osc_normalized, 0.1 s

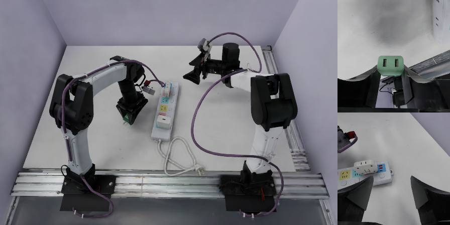R 465 -91 136, 35 92 -19, 93 -36 0, 78. L 261 165 60, -25 -7 -96, -59 -78 21, 41. Camera -148 -24 836, 49 2 -87, 1 -100 -2

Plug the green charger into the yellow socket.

[-0.002, 0.004, 0.000, 0.000, 0.000, 0.000, -0.82, 0.025, -0.050, 0.033, -0.132, -0.019, -0.061, 1.00]
